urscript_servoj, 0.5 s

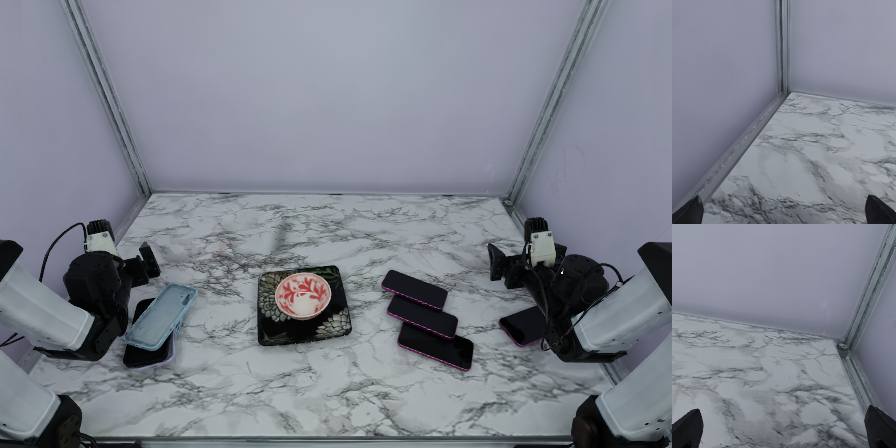R joints 0 91 13 75 -4 -8, 374 -391 140, 100 7 -6, 7 -99 13, 94. L joints -4 90 13 68 -25 -5, 360 444 122, 92 36 -14, 36 -93 1, 94. Camera -175 0 652, 77 -1 -64, 0 -100 2
servoj([-0.0084, 1.5954, 0.2198, 1.3019, -0.0763, -0.1408]) # right
rq_move(0) # right
servoj([-0.0709, 1.5779, 0.2193, 1.1856, -0.4328, -0.0836]) # left
rq_move(0) # left

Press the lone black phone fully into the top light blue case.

servoj([0.1168, 1.2702, 0.2559, 0.5932, 0.2988, 0.1453]) # right
servoj([-0.0778, 1.2161, 0.2577, 0.4672, -0.3172, -0.0813]) # left
